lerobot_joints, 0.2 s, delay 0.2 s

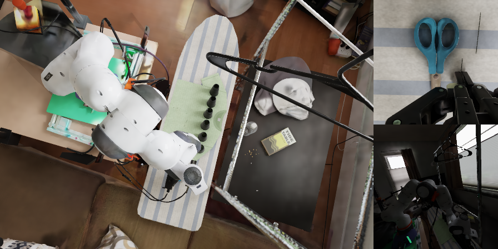R joints -29 52 1 -119 -6 171 -26, 468 -240 145, -1 -1 -100, -5 100 -1, 1. Camera 435 -202 1425, -5 15 -99, 95 30 0
{"j1.pos": -29.1, "j2.pos": 51.6, "j3.pos": 1.3, "j4.pos": -119.5, "j5.pos": -6.5, "j6.pos": 171.2, "j7.pos": -25.9, "grip.pos": 1}

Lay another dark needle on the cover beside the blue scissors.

{"j1.pos": -29.6, "j2.pos": 50.8, "j3.pos": 1.7, "j4.pos": -120.1, "j5.pos": -6.1, "j6.pos": 171.0, "j7.pos": -27.2, "grip.pos": 0}
